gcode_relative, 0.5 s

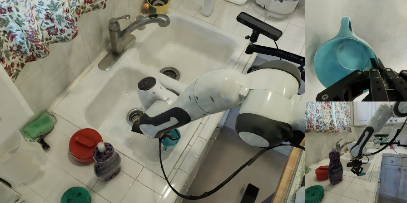R 618 -26 -110, -17 -1 -99, 97 16 -17, 5. Camera 362 481 1007, 28 -48 -83, -87 -50 0

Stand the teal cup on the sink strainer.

G91 G1 X1.6 Y-2.8 Z40.5 A-0.1 B-0.3 C7.9 S0.2
